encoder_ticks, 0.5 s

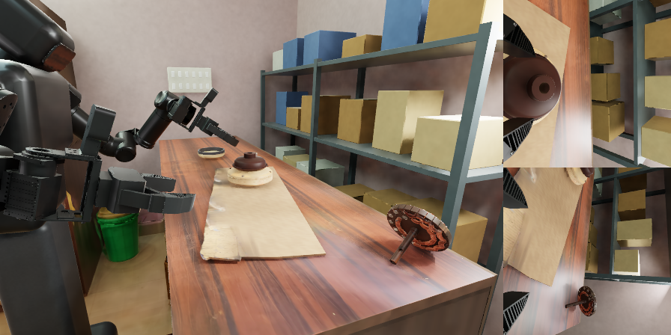R joints 24 -8 -47 -160 -25 62 38, 367 -336 166, 92 25 -29, 26 -97 -2, 94. L joints -41 21 -13 -109 88 74 68, 603 151 167, 83 -9 -56, -10 -99 1, 75. Camera 313 -832 352, 33 91 -27, 94 -34 -1
2323,1962,1512,228,1758,2756,2484,94,1576,2288,1896,804,3048,2892,2819,75

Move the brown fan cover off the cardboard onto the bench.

2323,1962,1512,228,1758,2756,2484,94,1537,2306,1837,844,3061,2844,2826,75
